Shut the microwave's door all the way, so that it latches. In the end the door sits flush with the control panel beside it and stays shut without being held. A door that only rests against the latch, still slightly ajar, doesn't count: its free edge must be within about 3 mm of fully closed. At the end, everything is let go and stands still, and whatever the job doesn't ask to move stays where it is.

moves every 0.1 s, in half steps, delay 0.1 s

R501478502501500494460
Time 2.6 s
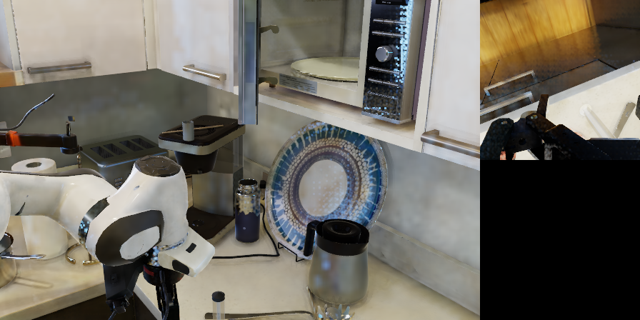C520 R463654451496597524472476593087e394567342

R502458503502500489460
R506414508506500477460
R505376511506500465460
R504342514508502454460
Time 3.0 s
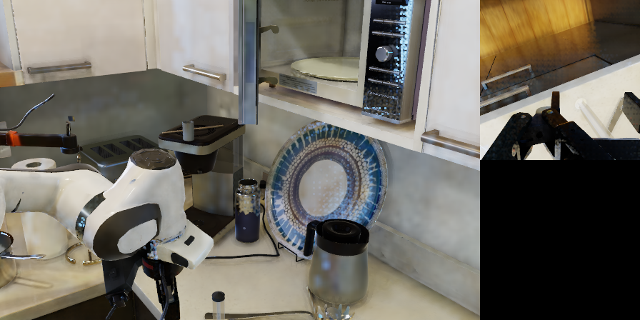C520 R464649453500597526470475592062e392568341

R502322513508504447460
R502314511509506441460
R507314510510506438460
R512318514509508437469
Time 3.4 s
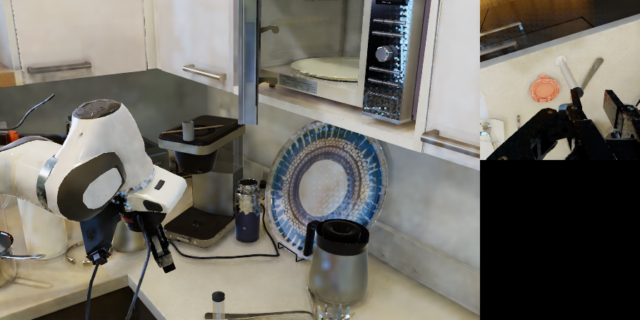C520 R464624458523591533463477590026e384573336

R516320521509508437478
R523322531510508436487
R526322540512508435500
R535324546512508435500
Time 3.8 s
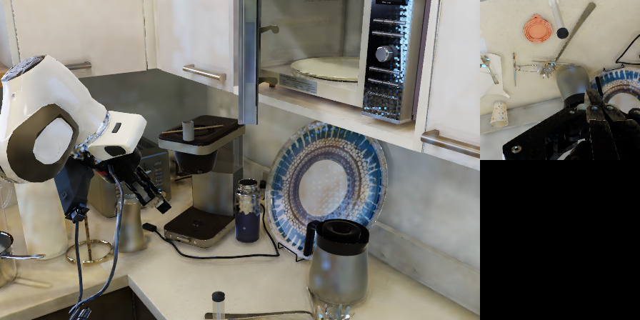C520 R464598462550577539458483589000e375579336

R540324550511508437500
R550326553511508437500
R560328559511506440500
R573342560510506443500
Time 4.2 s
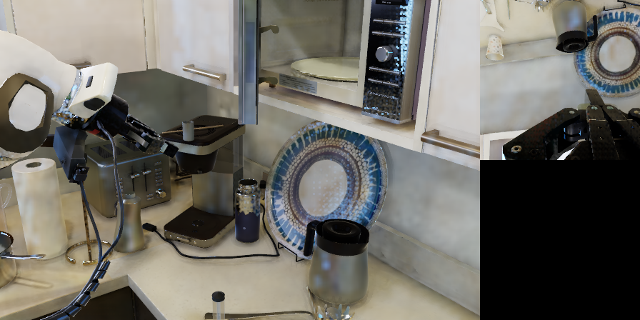C520 R469573470572555543454491588000e370581344

R584358562509506448500
R593386558509506456500
R597408553507504464500
R596432544505502475500
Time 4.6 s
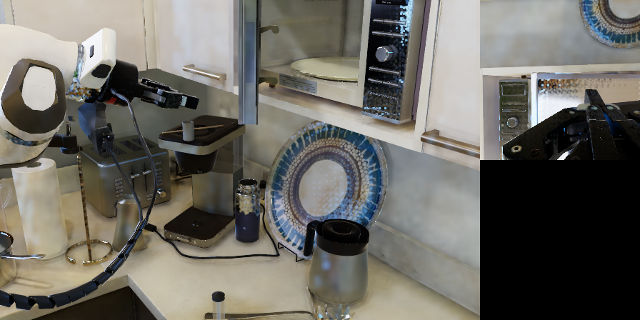C520 R480554477584532544454498589000e369580356

R592446538502502484500
R590462524502498492500
R590472517501496494500
R598480514501492497500
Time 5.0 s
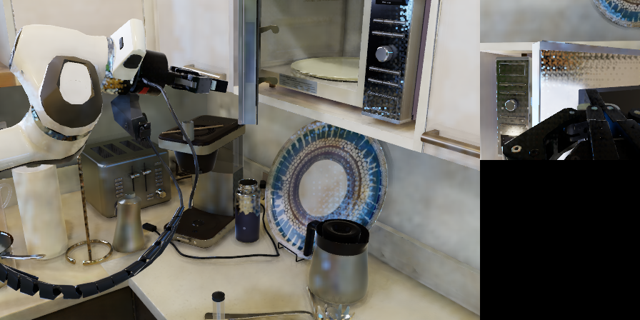C520 R493548481586525544455499589000e374576364

R608482510498492497500
R616482512498490497500
R623482515498490497500
R622482522498488497500
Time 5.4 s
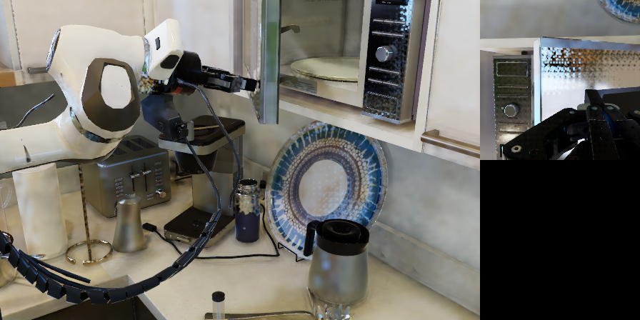C520 R506548482585525547452498588000e383571367

R624482528498488497500
R619482534498488497500
R616480538497488495500
R603480540497490495500
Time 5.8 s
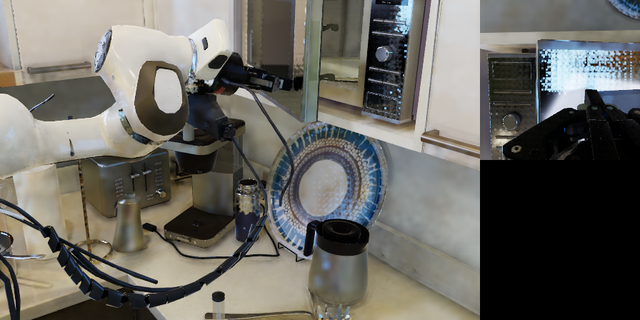C520 R523549484582525551448498585000e396566370

R589480540498490497500
R569480536499492496500
R553478530499494496500
R533480521498496494500
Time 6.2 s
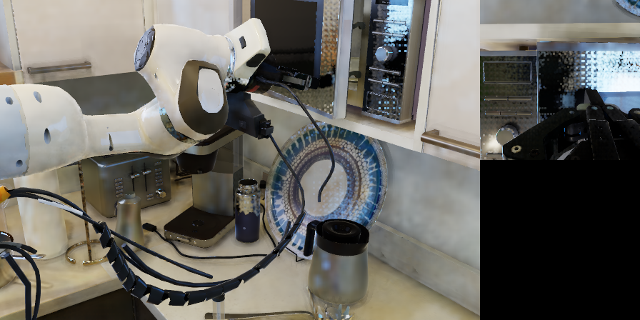C520 R534549488580526554444498583000e409563372

R520480513498496494500
R512480507
R508482504
R507484503
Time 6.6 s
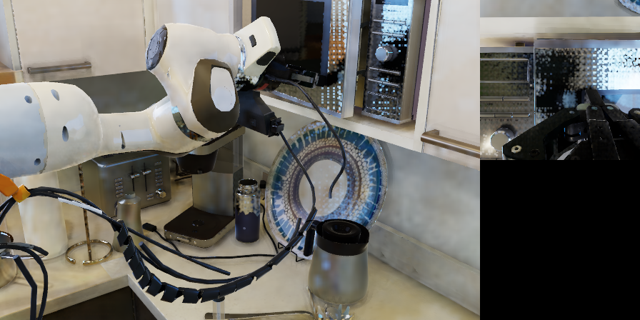C520 R537548490579525555443498582000e413562373

R507486503
R508490502
R507494500
R506496501
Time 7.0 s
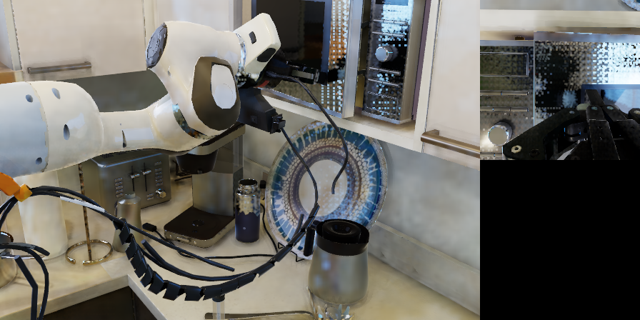C520 R537546490580524556443500582000e414562373

hold
hold
hold
hold
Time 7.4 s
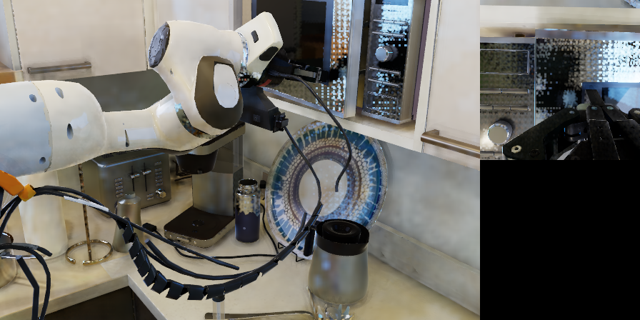C520 R538546491580524556443501582000e415562373

hold
R507502503
R512502507
R512502507
R515500509
R519500511
R515500509
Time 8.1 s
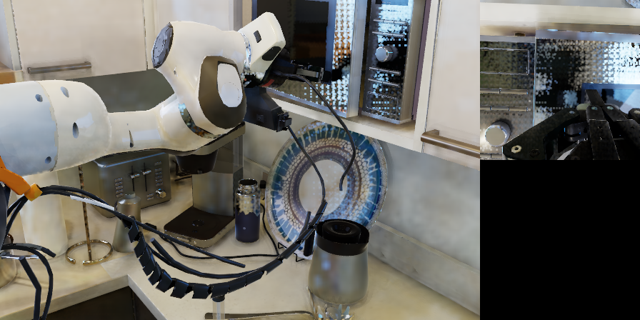C520 R540546491580524556442502582000e416562374

R518500512503502505500
R519500514503502505500
R514500510503502505500
R513502508503504505500
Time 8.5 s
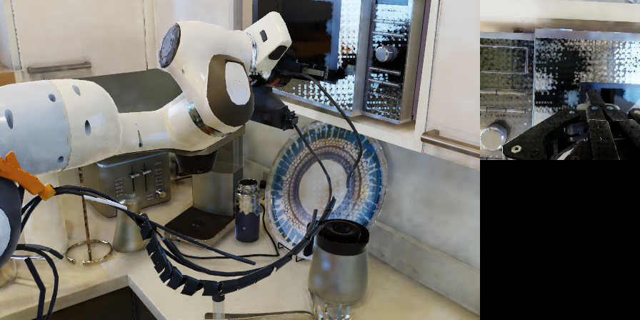C520 R542546493580523556442503581000e419562375

R511502505503504505500
R509502506503504505500
R512502507503502505500
R513502508503502505500
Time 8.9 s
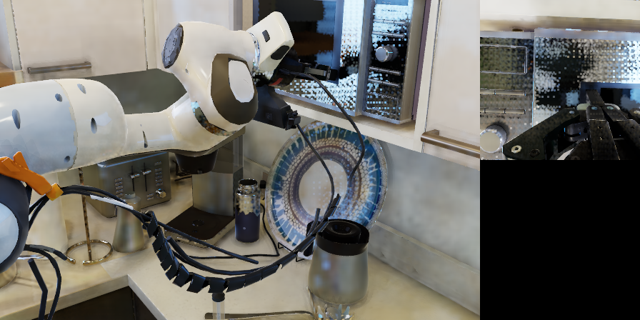C520 R543546494580523556442503582000e421562375

R515502509503502505500
R517502511503502505500
R518502512503502508500
R518502512503500508500
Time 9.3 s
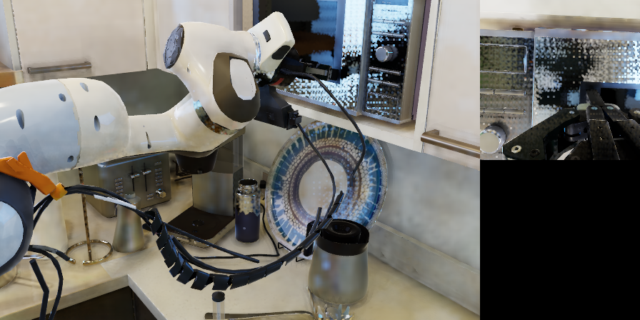C520 R544546494580523555443503582000e422563375

R519502514504500507500
R519502514504500507500
R520502513504500507500
R518502512504500507500
